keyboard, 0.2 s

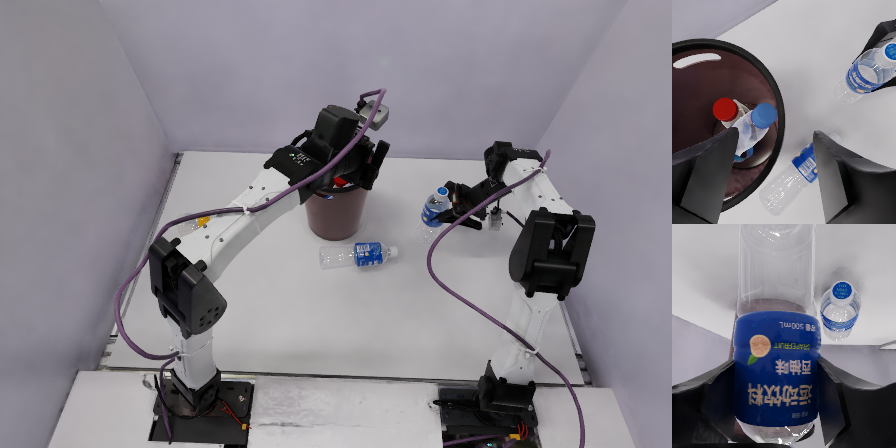R 273 742 560, -48 87 10, -12 5 -99, 55. L 67 568 552, 52 48 70, 80 1 -60, 66. Camera 874, 1 82 57, 100 -1 0

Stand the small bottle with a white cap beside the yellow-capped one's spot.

R> x18 L> d1 x1
